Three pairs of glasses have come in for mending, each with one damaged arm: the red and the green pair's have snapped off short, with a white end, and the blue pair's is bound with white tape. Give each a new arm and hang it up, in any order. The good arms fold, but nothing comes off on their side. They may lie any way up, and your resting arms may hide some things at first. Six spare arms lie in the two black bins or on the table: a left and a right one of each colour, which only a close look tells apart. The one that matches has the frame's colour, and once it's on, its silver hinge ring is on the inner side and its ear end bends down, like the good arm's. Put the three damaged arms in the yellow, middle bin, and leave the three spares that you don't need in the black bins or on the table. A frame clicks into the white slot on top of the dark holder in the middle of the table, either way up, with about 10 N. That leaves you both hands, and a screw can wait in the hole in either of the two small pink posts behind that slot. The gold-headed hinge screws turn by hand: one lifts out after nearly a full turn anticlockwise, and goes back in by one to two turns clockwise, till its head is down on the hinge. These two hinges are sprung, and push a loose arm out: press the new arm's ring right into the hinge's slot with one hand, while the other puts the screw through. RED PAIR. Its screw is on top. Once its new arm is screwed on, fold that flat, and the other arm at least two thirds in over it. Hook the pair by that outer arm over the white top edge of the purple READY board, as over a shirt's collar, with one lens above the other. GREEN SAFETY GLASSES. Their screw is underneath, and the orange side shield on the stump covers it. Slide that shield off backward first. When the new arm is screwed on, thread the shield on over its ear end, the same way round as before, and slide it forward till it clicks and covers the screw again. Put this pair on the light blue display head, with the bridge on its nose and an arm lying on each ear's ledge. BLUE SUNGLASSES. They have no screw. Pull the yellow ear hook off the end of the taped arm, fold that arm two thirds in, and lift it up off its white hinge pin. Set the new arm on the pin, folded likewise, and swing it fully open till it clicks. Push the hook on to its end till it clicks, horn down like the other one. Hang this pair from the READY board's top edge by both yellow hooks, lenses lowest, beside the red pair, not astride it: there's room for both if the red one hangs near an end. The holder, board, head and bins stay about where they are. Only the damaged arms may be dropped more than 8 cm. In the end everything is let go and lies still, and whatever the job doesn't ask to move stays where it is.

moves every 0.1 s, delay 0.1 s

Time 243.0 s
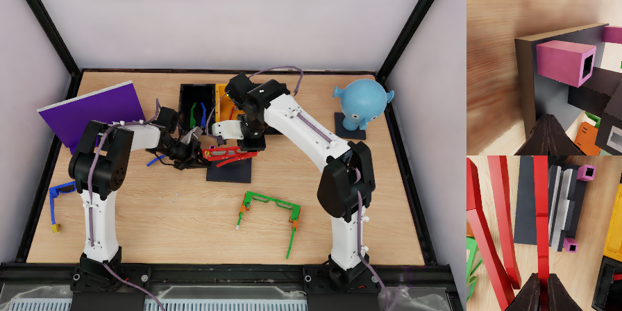C560 R511701371484598515478482596007 L483737379577563492563422497000

R493465493552453496495 L484452494511509498500
R492467497554455493495 L494460497510507497500
R492466496556458491494 L498476500506504498500
R492462495559460490495 L498486499502501498500
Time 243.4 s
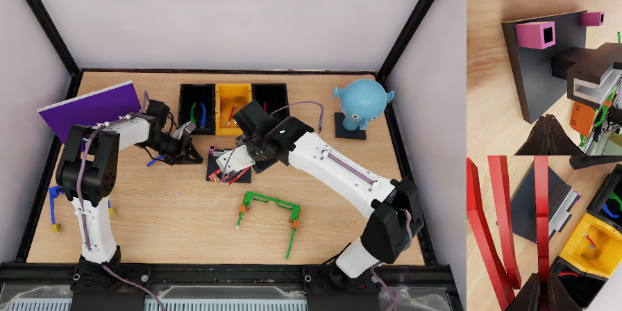C560 R512696364476588541443453567007 L480728377577564492562423486000

R492465502546472494495 L503464489511511496500
R491470509532484498495 L508441479521521495500
R491476516520493500495 L512420469529530493500
R492487513513497501495 L515409464534534492500
